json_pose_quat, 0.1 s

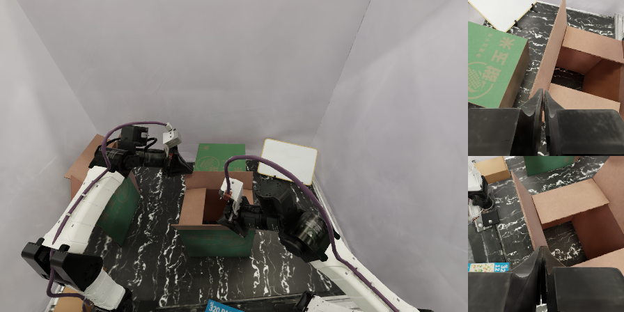R 180 -21 349, 28 88 -39, 95 -30 0, 0. L 355 99 363, 25 -90 -36, -95 -30 8, 0. Camera -78 -56 867, 71 0 -71, 2 -100 1
{"right": {"position": [0.180, -0.021, 0.349], "rotation": [0.329, -0.673, -0.490, -0.446], "gripper": 0.000}, "left": {"position": [0.355, 0.099, 0.363], "rotation": [0.361, 0.677, -0.470, 0.437], "gripper": 0.000}}

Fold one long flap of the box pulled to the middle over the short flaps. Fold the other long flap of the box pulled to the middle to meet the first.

{"right": {"position": [0.165, 0.005, 0.361], "rotation": [0.302, -0.689, -0.412, -0.514]}, "left": {"position": [0.389, 0.100, 0.358], "rotation": [0.399, 0.634, -0.483, 0.453]}}
